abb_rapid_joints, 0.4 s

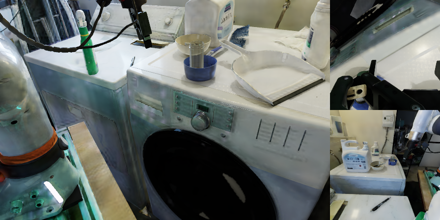R joints 4 -32 19 -152 6 131 29, 378 147 118, 14 -3 -99, 22 98 0, 85. Camera 90 -493 349, 38 73 -57, 86 -51 -8
MoveAbsJ [4.1,-31.6,18.9,-152.3,6.2,130.6,29.2], vmax, fine, tool0;
g_MoveTo 85.2;

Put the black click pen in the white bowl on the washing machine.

MoveAbsJ [9.6,-24.0,19.9,-150.9,6.1,139.0,18.7], vmax, fine, tool0;
g_MoveTo 49.7;
